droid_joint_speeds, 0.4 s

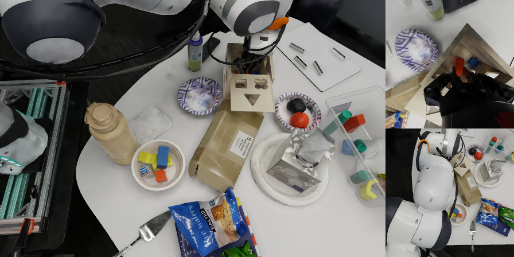R joints -3 52 26 -79 -23 124 85, 694 195 91, -4 0 -100, 84 53 -4, 28. Camera 479 -322 739, 3 45 -89, 100 -7 0

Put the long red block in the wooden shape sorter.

[0.00, 0.02, -0.01, 0.01, 0.01, 0.02, 0.00, 0.83]
